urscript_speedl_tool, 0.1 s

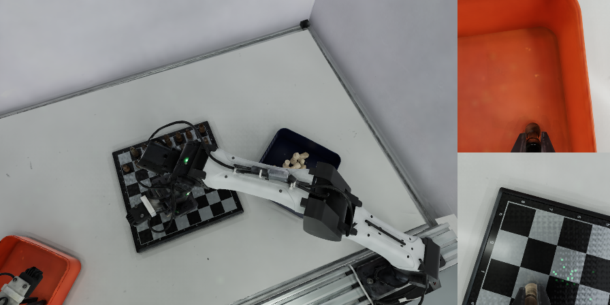R -157 722 145, -41 85 -31, -60 1 80, 10. L -433 730 -61, 18 92 35, 88 1 -48, 11. Camera 771, 0 92 39, 100 0 0

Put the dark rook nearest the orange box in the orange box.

speedl(in_tool([0.000, 0.000, 0.000, 0.00, 0.00, 0.00]), a=5) # right
rq_move(255) # right
speedl(in_tool([0.000, 0.000, 0.000, 0.00, 0.00, 0.00]), a=5) # left
rq_move(255) # left
